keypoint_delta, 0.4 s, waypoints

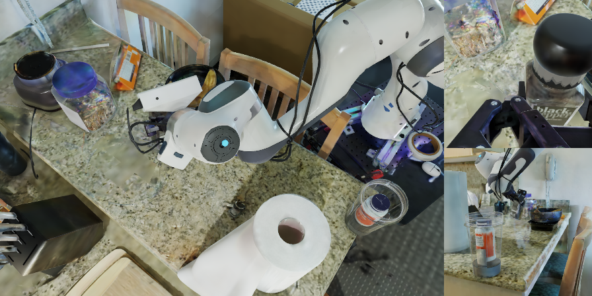R -156 697 509, -46 62 63, 86 14 50, 56. Camera 831, 0 86 51, 100 0 0

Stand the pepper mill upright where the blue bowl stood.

R468532489519476531445456499
